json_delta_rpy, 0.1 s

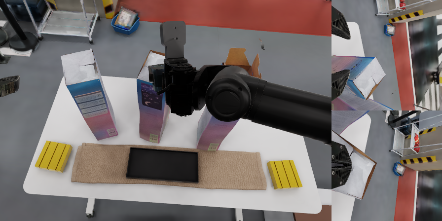R 602 -2 421, 76 20 -62, 20 -98 -6, 0. L 495 351 502, 78 -27 -57, -32 -95 1, 59. Camera 156 2 937, 50 -5 -86, -1 -100 5

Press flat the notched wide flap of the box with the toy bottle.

{"right": {"position": {"x": -3.6, "y": -15.1, "z": 9.9}, "rotation": {"roll": -0.6, "pitch": 0.0, "yaw": 3.5}}, "left": {"grip": 0.63}}
